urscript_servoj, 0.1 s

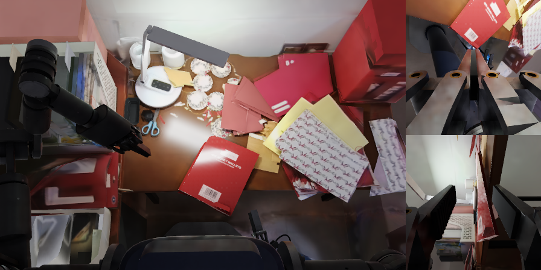R joints -158 104 81 -96 155 59 -90, 192 -170 32, 98 22 0, 0 1 -100, 44. L joints 11 75 112 96 -100 -128 78, 323 144 334, -12 -48 -87, 33 -85 42, 0. Camera 54 0 1205, 34 -1 -94, -2 -100 0
servoj([-2.7546, 1.8168, 1.4159, -1.6749, 2.6983, 1.0323, -1.5784]) # right
rq_move(106) # right
servoj([0.1963, 1.3083, 1.9618, 1.6770, -1.7505, -2.2389, 1.3635]) # left
rq_move(255) # left

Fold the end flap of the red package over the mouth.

halt
